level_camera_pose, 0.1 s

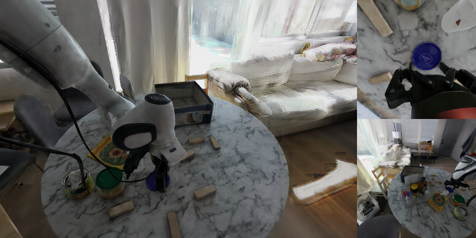R -49 563 407, 0 100 -1, 9 1 100, 89. Camera 566, 0 57 82, 100 -1 0
R488641352500600499509501600089

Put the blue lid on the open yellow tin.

R484640352501600499508501600089
